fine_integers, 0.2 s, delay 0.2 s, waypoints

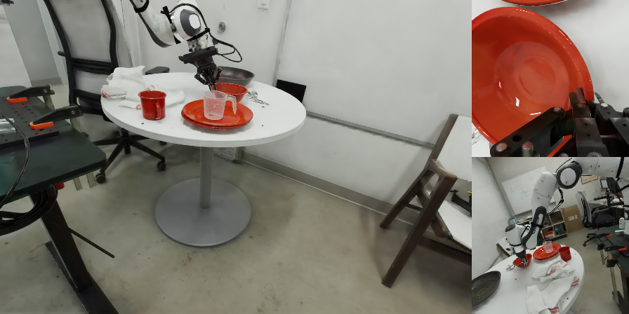R 774 -47 45, 20 -31 -93, -53 77 -37, 5. Camera 22 -762 341, 69 50 -52, 64 -76 11
77405,-4685,4496,-8861,28511,-5471,457

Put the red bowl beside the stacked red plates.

77458,-4696,4508,-8789,28502,-5467,336
